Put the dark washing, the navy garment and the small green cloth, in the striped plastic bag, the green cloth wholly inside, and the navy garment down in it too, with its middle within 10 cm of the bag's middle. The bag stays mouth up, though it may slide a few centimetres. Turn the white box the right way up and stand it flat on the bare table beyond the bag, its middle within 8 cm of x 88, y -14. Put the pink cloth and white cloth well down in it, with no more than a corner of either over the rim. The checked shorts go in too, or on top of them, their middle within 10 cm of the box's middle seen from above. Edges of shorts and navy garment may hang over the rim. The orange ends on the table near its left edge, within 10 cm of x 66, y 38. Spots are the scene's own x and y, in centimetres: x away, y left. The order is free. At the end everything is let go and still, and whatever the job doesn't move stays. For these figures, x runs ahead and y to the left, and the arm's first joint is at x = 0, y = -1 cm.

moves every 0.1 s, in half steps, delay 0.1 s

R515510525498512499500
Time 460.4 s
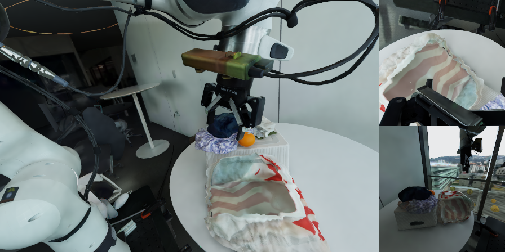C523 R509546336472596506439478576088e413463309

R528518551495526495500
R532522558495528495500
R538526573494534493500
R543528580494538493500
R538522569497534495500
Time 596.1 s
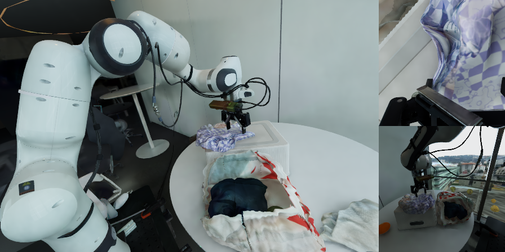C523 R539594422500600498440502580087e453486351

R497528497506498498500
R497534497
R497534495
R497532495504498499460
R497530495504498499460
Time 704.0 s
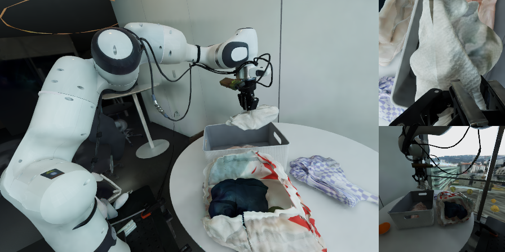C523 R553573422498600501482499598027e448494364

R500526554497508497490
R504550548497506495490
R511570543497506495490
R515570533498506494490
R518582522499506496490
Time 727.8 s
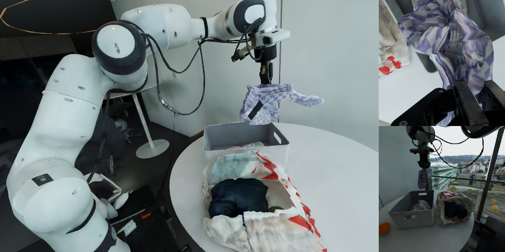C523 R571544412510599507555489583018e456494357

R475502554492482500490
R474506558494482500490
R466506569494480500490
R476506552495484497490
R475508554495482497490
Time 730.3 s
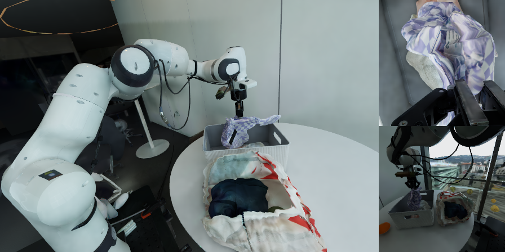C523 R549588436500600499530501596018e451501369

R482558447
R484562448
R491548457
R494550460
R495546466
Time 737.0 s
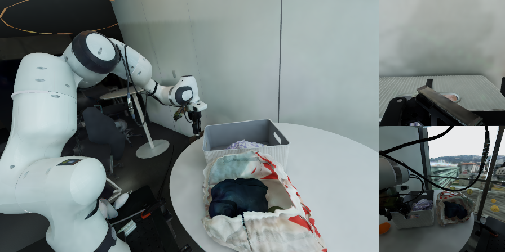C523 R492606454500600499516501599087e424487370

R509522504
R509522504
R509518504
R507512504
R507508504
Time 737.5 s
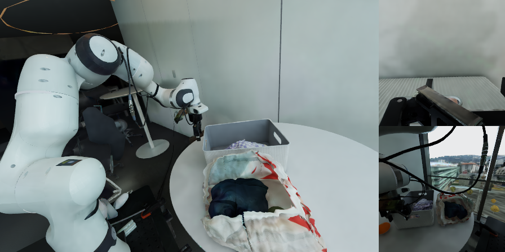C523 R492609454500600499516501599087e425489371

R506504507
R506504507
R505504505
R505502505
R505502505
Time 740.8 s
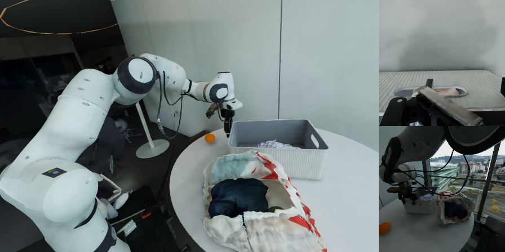C523 R537610450499600502535499594087e448509376

R591502478495516497500
R578502484496516499500
R585500478497516497500
R591500476497516497500
R577500480497514495500
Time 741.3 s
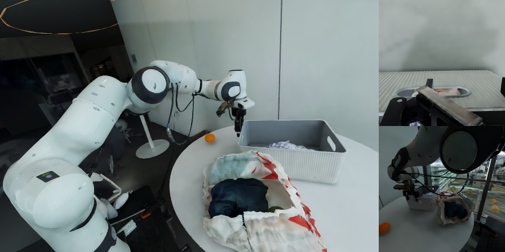C523 R551610446499600502542498591087e457517374

R583498476502516491500
R589498475505516486500
R575498478505516486500
R582496475506516484500
R590496472508518481500
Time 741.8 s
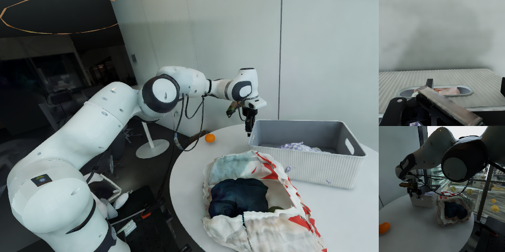C523 R565610442503600505548494587087e464524371

R578496476508516483500
R583496470508516481500
R581496469508514481500
R577494470506514482500
R556496477503512487500
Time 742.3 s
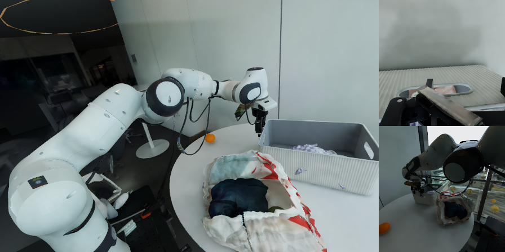C523 R579609436513598512554483582087e468527368

R549496481503510489500
R544496487503510489500
R544496487503510487500
R542496485503508487500
R538496486501508489500
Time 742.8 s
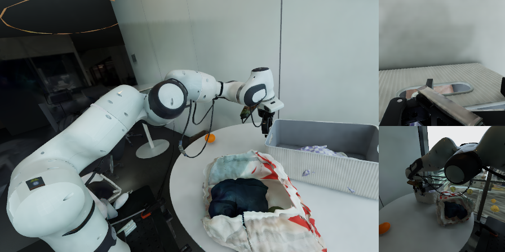C523 R586609434518597514556478580087e470528366

R533496485502508491500
R531496486502508491500
R531496486502508491500
R529498486500506492500
R524498490500506492500
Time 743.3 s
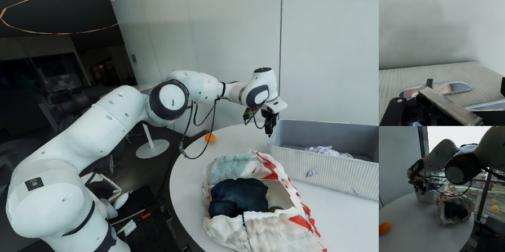C523 R589608432520597516557475578087e470529365

R521498493498504494500
R515500494498504494500
R513500495498504494500
R513500495498504494500
R513500495498504494500
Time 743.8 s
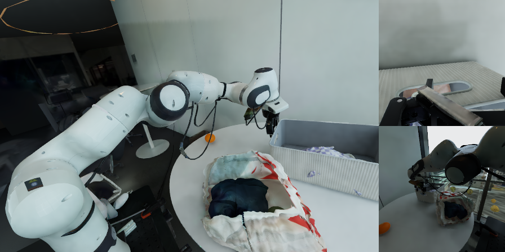C523 R590608432522596516557474578087e471529365

R511500495
R505500495
R503500497
hold
hold
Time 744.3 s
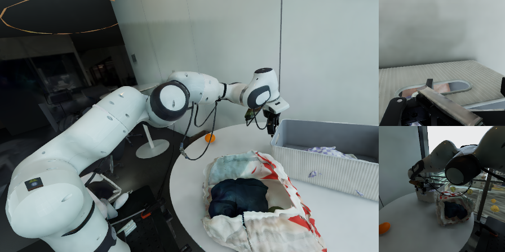C523 R592608431524596516558473577087e471529365

hold
hold
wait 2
R484466510498494499500
R470434520497490495500
R480396509494484491500
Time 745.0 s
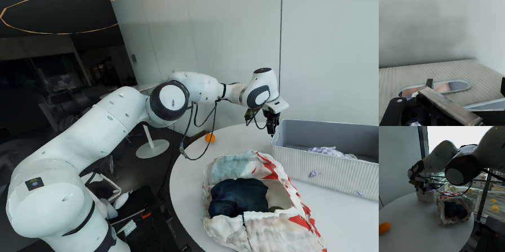C523 R592606432526595515557472577087e470528365

R488372493492480492500
R505368462492478494500
R514378434491478496500
R518394411491476498500
R519406400491476498500
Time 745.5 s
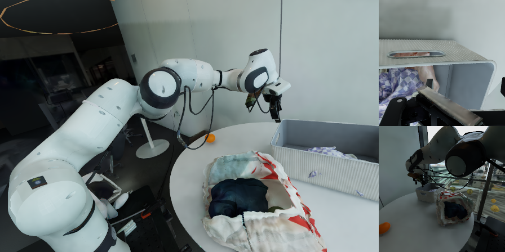C523 R598583428534593515547469583087e468519364

R518414396492476500500
R517416397489476499500
R515414399489474499500
R516414403489474499500
R516414403491474498500
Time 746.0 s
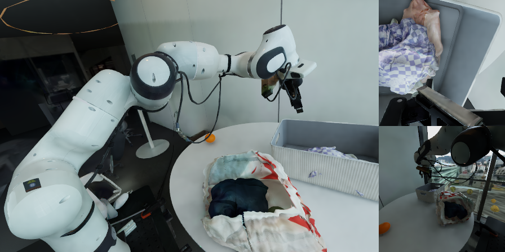C523 R608567408539591514536471589087e469510357

R519414404491474498500
R504440435494478502500
R491464467495484505500
R481484499498486507500
R477494516498488507500
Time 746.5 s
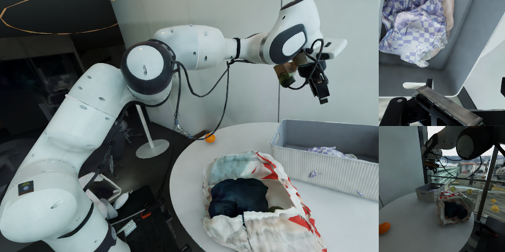C523 R613557394541590514529473592087e471506351

R478496518499490504500
R481494513499490504500
R483492506499492504500
R488492501499494504500
R493494496
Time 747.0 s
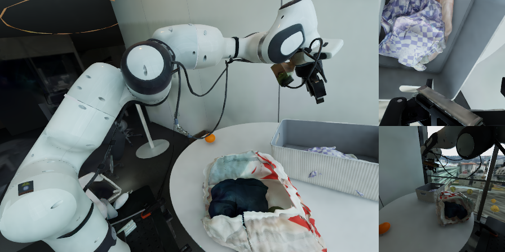C523 R611557396538591515526474593087e470506351

R498498494
R501502496
R502504499
R501504502
R501504502
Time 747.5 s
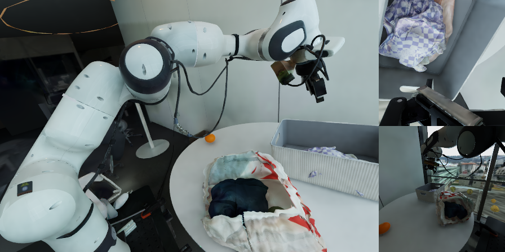C523 R610556396537591516525474593087e470505350

hold
hold
hold
hold
hold
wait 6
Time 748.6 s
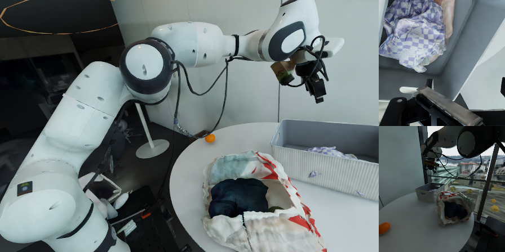C523 R610556396537592516525474593087e470505350

hold
hold
hold
hold
hold
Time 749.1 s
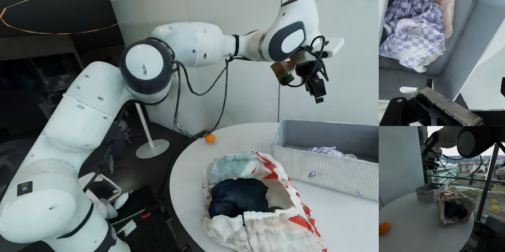C523 R610556396537592516525474593087e470505350

hold
hold
hold
hold
hold
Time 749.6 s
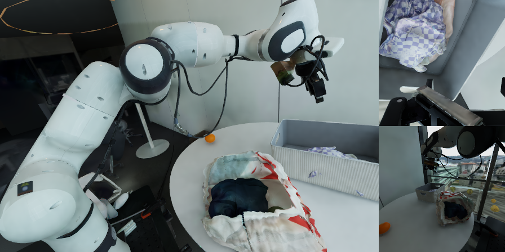C523 R610556396537592515525474593087e470505350

done
